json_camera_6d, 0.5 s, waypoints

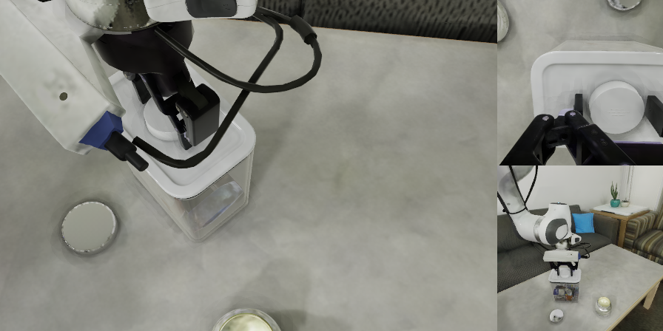R -78 -48 489, 1 45 89, -66 -67 34, 65. Camera 579, -1 -45 -89
{"arm": {"position": [-0.078, -0.048, 0.489], "rotation": [-0.753, 0.592, -0.288, -0.658, -0.671, 0.342], "gripper": 0.065}}

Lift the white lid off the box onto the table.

{"arm": {"position": [-0.078, -0.051, 0.487], "rotation": [-0.753, 0.588, -0.295, -0.658, -0.669, 0.345], "gripper": 0.012}}
